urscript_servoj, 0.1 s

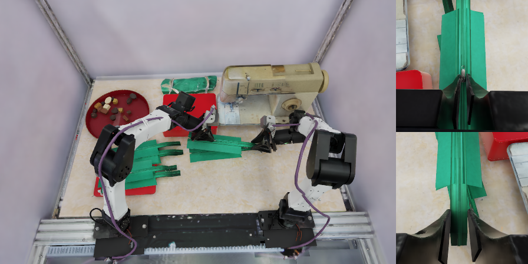R joints -12 94 54 -55 -67 -97, 277 -219 93, 15 91 -38, 99 -16 -2, 25. L joints -36 112 82 -26 50 48, 306 -51 111, -16 -84 -52, -98 18 2, 8. Camera -168 6 954, 51 0 -86, -4 -100 -2
servoj([-0.2077, 1.6489, 0.9348, -0.9596, -1.1740, -1.6884]) # right
rq_move(184) # right
servoj([-0.6265, 1.9474, 1.4235, -0.4509, 0.8782, 0.8441]) # left
rq_move(233) # left

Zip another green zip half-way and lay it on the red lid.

servoj([-0.2077, 1.6489, 0.9348, -0.9579, -1.1740, -1.6866]) # right
rq_move(136) # right
servoj([-0.6298, 1.9513, 1.4288, -0.4554, 0.8784, 0.8360]) # left
rq_move(255) # left
